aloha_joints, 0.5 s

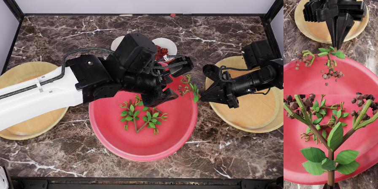R joints 17 95 59 -41 -51 -52, 276 -190 114, -6 80 -60, 95 -15 -29, 6. L joints -57 109 95 -28 14 12, 259 -72 205, 18 -73 -65, -97 -25 1, 47. Camera -2 2 706, 44 1 -90, 1 -100 -1
[-1.001, 1.904, 1.663, -0.488, 0.236, 0.209, 0.50, 0.305, 1.652, 1.038, -0.714, -0.894, -0.906, 0.06]

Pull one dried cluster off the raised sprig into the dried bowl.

[-0.998, 1.906, 1.659, -0.492, 0.232, 0.207, 0.51, 0.304, 1.644, 1.036, -0.713, -0.887, -0.904, 0.00]
